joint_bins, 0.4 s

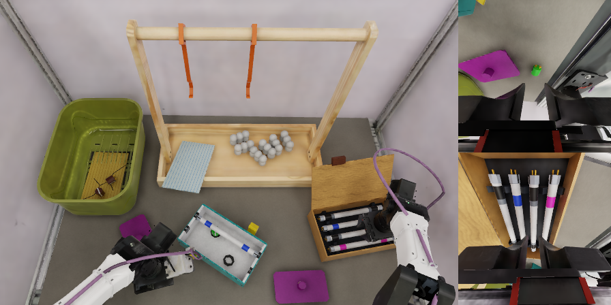R joints -23 94 67 -51 5 56, 300 -416 84, 14 -15 -98, -98 -18 -11, 25. L joints -34 74 48 -62 0 40, 160 229 82, 1 -1 -100, -96 -26 -1, 46. Camera 4 -2 1050, 50 0 -86, 1 -100 1

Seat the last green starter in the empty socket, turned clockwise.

128 128 128 128 128 128 72 120 125 117 135 128 154 134
